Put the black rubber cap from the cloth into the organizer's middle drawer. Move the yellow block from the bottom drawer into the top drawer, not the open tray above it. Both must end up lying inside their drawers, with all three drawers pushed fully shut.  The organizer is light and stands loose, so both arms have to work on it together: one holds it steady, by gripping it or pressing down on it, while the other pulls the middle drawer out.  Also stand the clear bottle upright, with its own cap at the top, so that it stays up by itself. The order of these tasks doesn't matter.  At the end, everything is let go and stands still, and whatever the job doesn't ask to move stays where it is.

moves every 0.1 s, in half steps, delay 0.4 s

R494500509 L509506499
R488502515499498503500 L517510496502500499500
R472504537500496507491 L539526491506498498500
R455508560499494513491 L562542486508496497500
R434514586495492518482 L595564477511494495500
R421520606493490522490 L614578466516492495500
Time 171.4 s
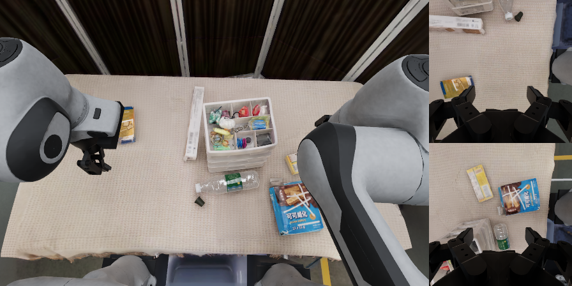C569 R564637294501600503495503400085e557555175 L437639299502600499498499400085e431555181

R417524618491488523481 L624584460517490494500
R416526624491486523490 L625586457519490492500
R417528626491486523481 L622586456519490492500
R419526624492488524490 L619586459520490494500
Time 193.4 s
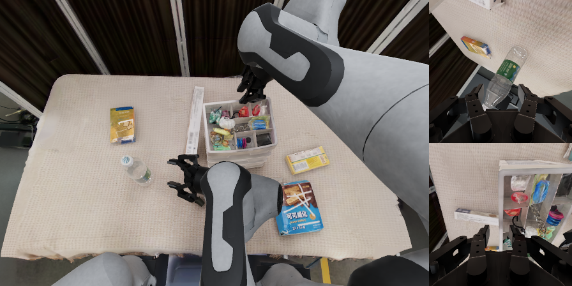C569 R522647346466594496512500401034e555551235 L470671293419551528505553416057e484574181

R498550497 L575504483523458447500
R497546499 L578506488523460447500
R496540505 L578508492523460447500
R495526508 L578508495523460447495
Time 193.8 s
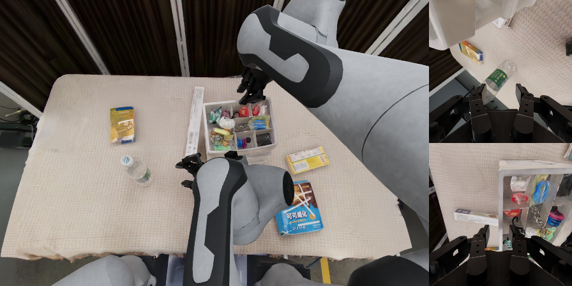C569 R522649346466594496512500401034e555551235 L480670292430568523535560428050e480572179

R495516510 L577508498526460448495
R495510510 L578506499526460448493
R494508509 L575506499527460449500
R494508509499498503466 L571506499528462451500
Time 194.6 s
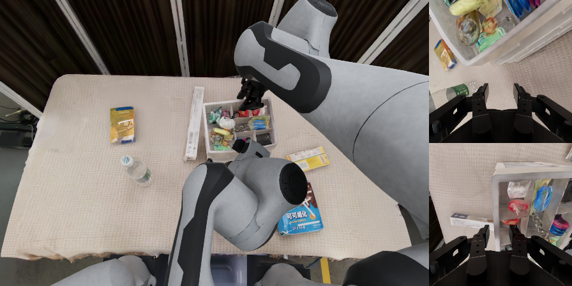C569 R523655345468595496511500401033e555551237 L504670293464589529584544468042e476571176

R493502500498500504495 L559512502527462454495
R493506500498500504495 L552512502524466460494
R493512500 L543512501520468465500
R493516500 L529512498514476474500
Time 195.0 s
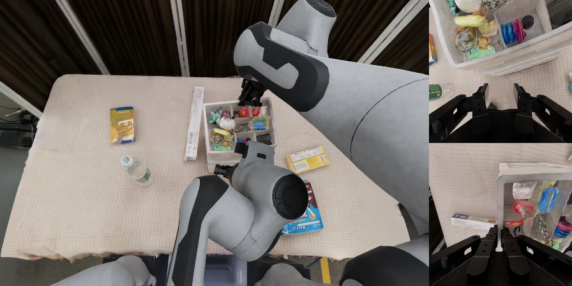C569 R523656346468595497512501401005e555551237 L516669295481590539597524490042e475574172

R493520500 L518512498509480480500
R493520500 L508512497502486489500
R493520500 L499512496498490494500
R493520500 L498514494497494495500
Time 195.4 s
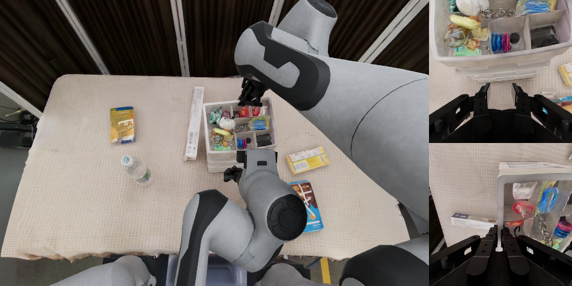C569 R523656346467594497512501401005e555551237 L524669296492587549600505506036e476578169

R493520500 L498514494495494496500
R493520500 L498514494495494496500
R493520500 L497516492495494496500
R493520500 L498514494496496498500
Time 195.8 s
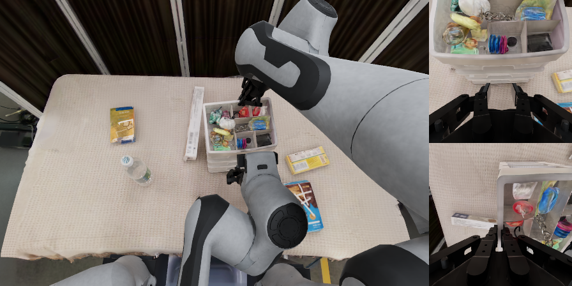C569 R523656346466594497512501401005e555551237 L525669297494586551600502510036e477579167

R493520500 L497512495
R493520500 L499506498
R493520500
R493520500
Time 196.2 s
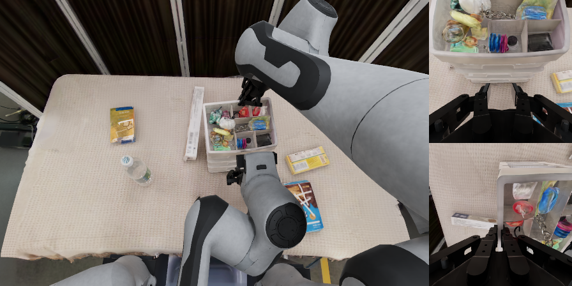C569 R523656346466594497512501401005e555551237 L525670296494586551599500511036e477580167

R493520500
R493520500
R493520500
R493520500
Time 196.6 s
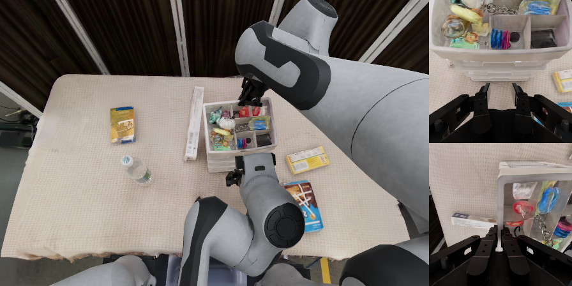C569 R523656346466594497512501401005e555551237 L525671296494586550599500512036e477580167

R493520500 L503504501
R493520500 L503512501497500499500
R493520500 L502532503494500499500
R493520500 L501550504493500500500
R493520500 L503572508490502499500
R493520500 L504586509488502496500
R493520500 L509566506490504495500
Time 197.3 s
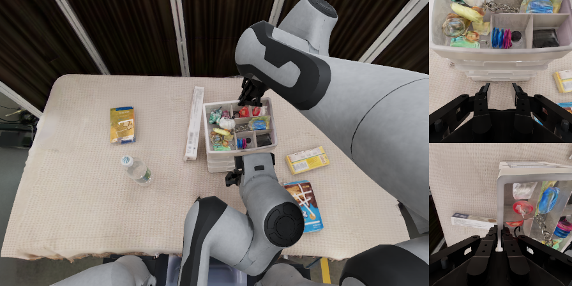C569 R523656346466594497512501401005e555551237 L524672296493587549599500513036e478580168

R493520500 L512558504488506493500
R493520500 L519552500486508490500
R493520500 L521544503486508490495
R493520500 L520536509486508490495
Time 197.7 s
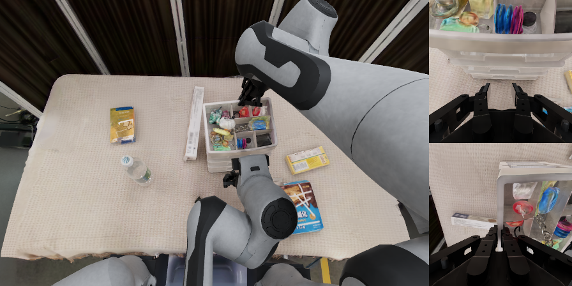C569 R523656346466594497512501401005e555551238 L522684297490588547599503516036e484582172

R493520500 L519518519489506490495
R493520500 L522504524491506489500
R493520500 L523494521493508490500
R493520500 L524492515495508489500
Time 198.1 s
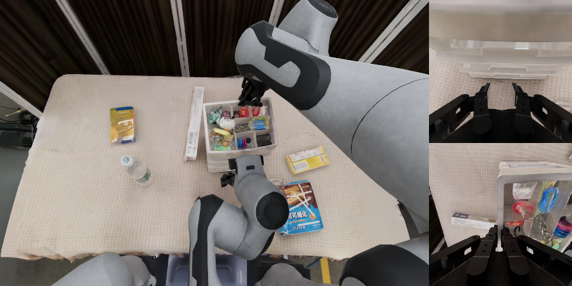C569 R523656346466594497512501401005e555551238 L521692299489589543599504516031e489582178

R493520500 L524490511495508489500
R493520500 L523490509496508491500
R493520500 L521490510496508491500
R493520500 L520490513496508491500
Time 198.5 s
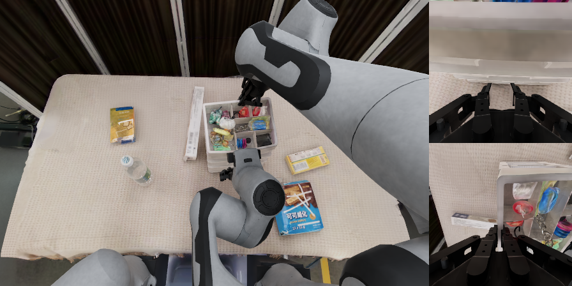C569 R523656346466594497512501401005e555551238 L520694304489590542599504516031e492582184

R494520499 L520488516497508492500
R494520499 L518488520499508491500e496476534
R493520497 L516486518499506491500
R495520496 L518486517500506493500
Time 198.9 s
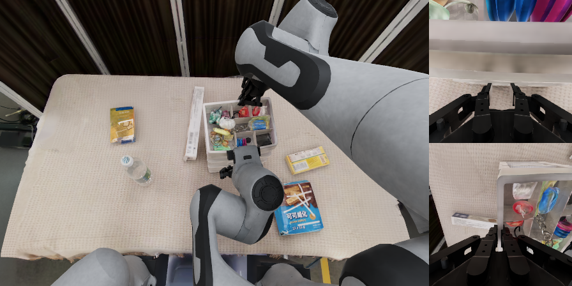C569 R523656346466594497512501401005e555551238 L521695304490591541599504516031e493581186

R496520493 L517486515500506493500
R496520493 L517486515500508493500
R496520493 L517486515500508493500
R496520493 L517486515501508494500
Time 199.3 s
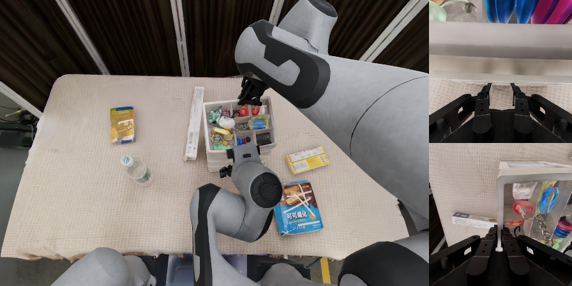C569 R523656347466594497512501401005e555552238 L521695305491591540599503516031e493581187

R496520493 L517486515501506494500
R496520493 L517486515501506494500
R496520493 L518486512501506494500
R496520493 L519486507501506494500
R496520493 L519486504501506494500
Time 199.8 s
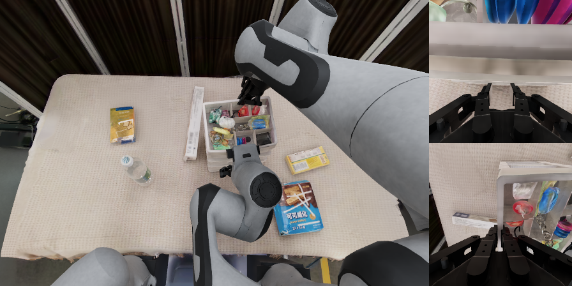C569 R523656347466594497512501401005e555552238 L521695305491591540599503516031e493581187

R496520493 L519486500501506494500
R496520493 L519486500501506494500
R496520493 L519486500501506494500
R496520493 L519486500501506494500
R496520493 L519486500501506494500
R496520493 L519486500501506494500
R496520493 L517486501501506494500
R496520493 L509492496497504495500
R496520493 L500498493
R496520493 L496500493
R496520493 L491502497
R496520493 L487502499
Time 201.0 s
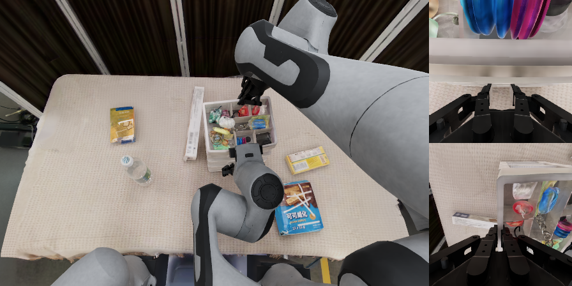C569 R523656347466594497512501401005e555552238 L524693306494590542599500513031e492580187

R496520493 L487502502
R496520493 L491502501
R496520493 L496502501
R496520493
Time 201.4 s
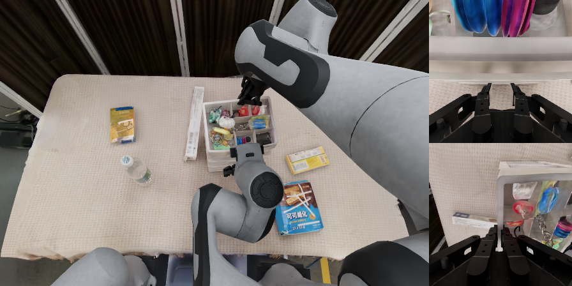C569 R523656347466594497512501401005e555552238 L524693305496591540599499512031e491578188

R496520493
R496520493
R496520493 L499500506
R496520493 L499500510
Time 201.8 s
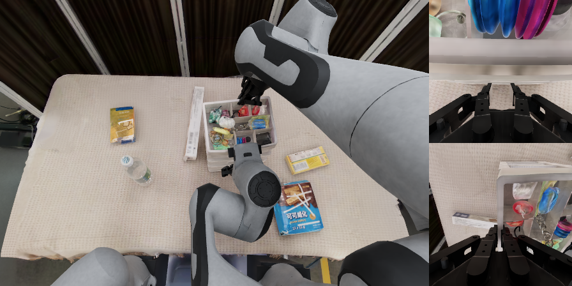C569 R523656347466594497512501401005e555552238 L523693305495592540599500513031e491578189

R496520493 L498502516
R496520493 L499502520
R496520493 L502502518
R496520493 L506502513
R496520493 L510502508
R496520493 L510502508
R496520493 L510502508
R496520493 L510502508
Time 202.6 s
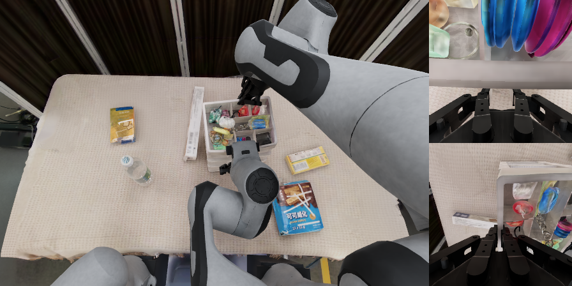C569 R523656347466594497512501401005e555552238 L521693307495592540599500513031e492578190

R496520493 L510502508
R496520493 L510500508
R496520493 L505500504
R496520493
R496520493
R496520493
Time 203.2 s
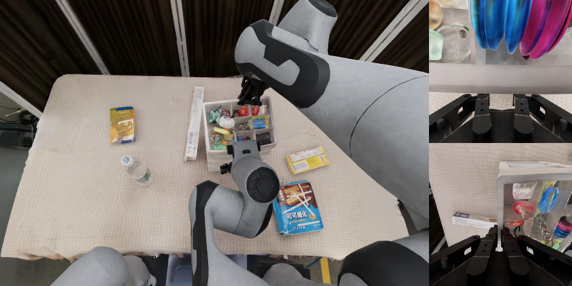C569 R523656347466594497512501401005e555552238 L522693308495592540599500513031e492578191

R496520493 L499500498501500502531
R496520493 L499500498501500502531
R496520493 L499500498501500502531
R497520492 L496500501501498502518
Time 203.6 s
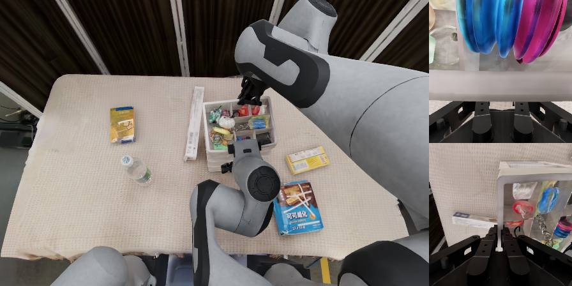C569 R523656347466594497512501401005e555552238 L523693308495592540599500513031e492578191

R497520492 L497498502503498501509
R497520492 L497496502503498501509
R497520492 L496496498503498501509
R497520492 L497496495503498501509
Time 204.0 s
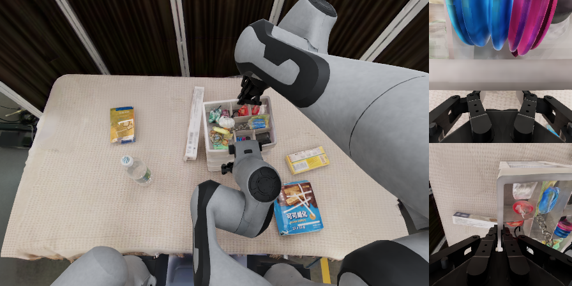C569 R522656347466594497512501401005e555552238 L523694307495592540599500512053e492578190

R497520492 L500496481503498501509
R497520492 L501496468503498501509
R497520492 L502496448503498501509
R497520492 L504494433503498501509
R497520492 L507494419500498500509
R497520492 L508494416500498500509
R497520492 L505494435500498500509
R497520492 L503492443500498500509
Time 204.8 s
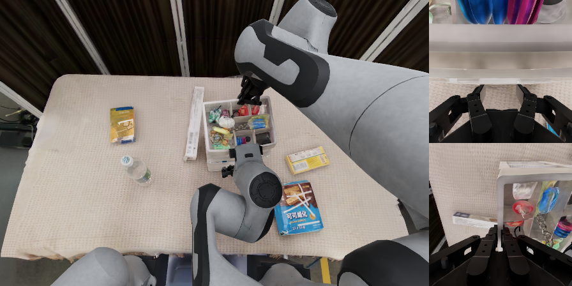C569 R522656347466594497512501401005e555552238 L524693302495591540599500512053e490578187

R497520492 L503492453501498502509
R497520492 L503492460501498502509
R497520492 L501492468501498502509
R497520492 L500492474500498500509
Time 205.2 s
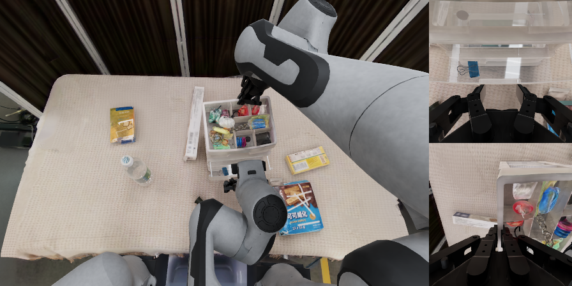C569 R522656347466594497512501401005e555552238 L525693291495591540599500512053e485578179

R497520492 L499492477500498500509
R497520492 L500492478500498500509e483510470
R496520491 L499492477502498499509
R496520491 L498492482503498501509
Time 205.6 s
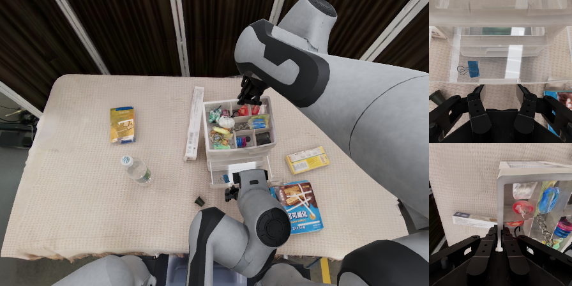C569 R522656347466594497512501401005e555552238 L526693286495592540599500512053e482578175

R496520491 L499492484503498501509
R496520491 L498492487503498501509
R496520491 L498492489502498499509
R496520491 L497492492502498499509
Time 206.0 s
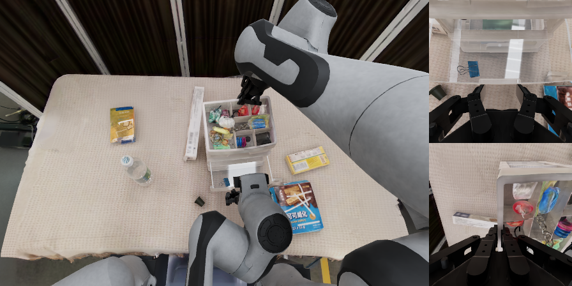C569 R522656347466594497512501401005e555552238 L526693283495592540599500512053e481578173

R496520491 L497492495500498500496
R496520491 L496492498
R496520491 L496490498
R496520491 L496492498
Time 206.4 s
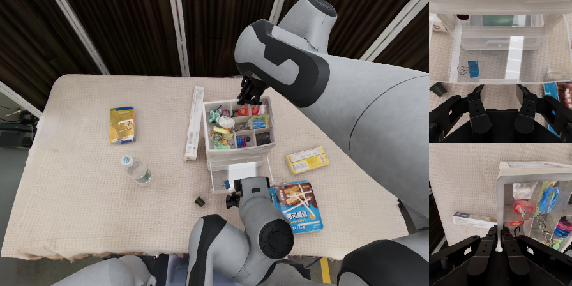C569 R522656347466594497512501401005e555552238 L526693282495591540599500512053e480579171

R496520491 L496498493
R496520491 L494504494
R496520491 L494506494
R496520491 L493506497
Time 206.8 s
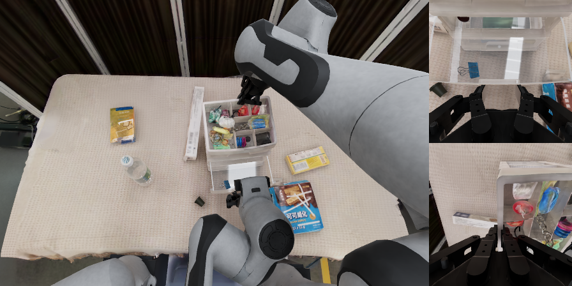C569 R522656347466594497512501401005e555552238 L527692282495591540599499513049e480579170

R496520491 L496504498
R496520491 L499504498
R496520491 L501504497
R496520491 L501504497
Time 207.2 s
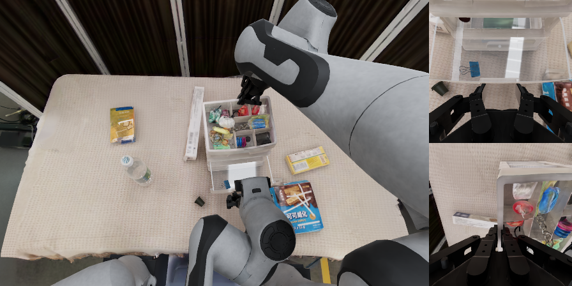C569 R522656347466594497512501401005e555552238 L526692282494591540599501513049e479580169

R496520491
R496520491
R497520492
R496520491
R497520492
R496520491
R497520492
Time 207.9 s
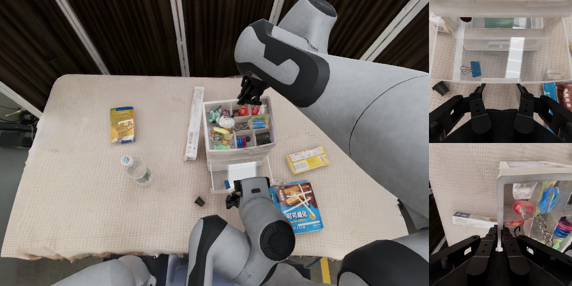C569 R522656347466594497512501401005e555552238 L526692282494591540599501513049e479580169

R497520492 L499498496
R497520492 L501494490496500498500
R497520492 L500484474489500498493
R497520492 L501474457483500496493
R497520492 L496460450478498495487
R497520492 L491452449477496494494
R497520492 L475444461475490490494
R497520492 L461440473475486490500
